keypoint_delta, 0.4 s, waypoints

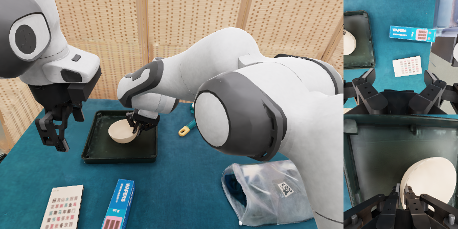R -122 618 616, -34 94 0, -94 -34 0, 6. L -214 351 341, -1 100 2, -5 2 -100, 85. Camera 670, 2 65 76, 100 -3 0

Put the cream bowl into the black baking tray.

R501510502492498500504502500
